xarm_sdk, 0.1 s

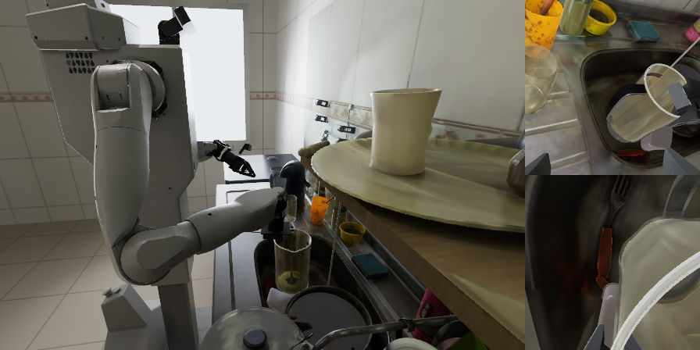R 416 -160 207, 0 18 -98, 99 -16 -3, 9. L 360 115 396, 72 -50 -47, -33 -85 41, 69. Camera 260 -955 784, 13 93 -34, 99 -14 0
right.set_servo_cartesian([415.8, -160.4, 207.1, -178.3, -10.2, 80.3])
right.set_gripper_position(83)
left.set_servo_cartesian([359.5, 114.7, 395.8, 139.5, -51.4, 12.6])
left.set_gripper_position(652)

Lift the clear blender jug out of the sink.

right.set_servo_cartesian([416.5, -160.2, 207.1, -177.8, -10.1, 79.8])
right.set_gripper_position(0)
left.set_servo_cartesian([359.6, 114.8, 395.7, 139.4, -51.4, 12.7])
left.set_gripper_position(663)
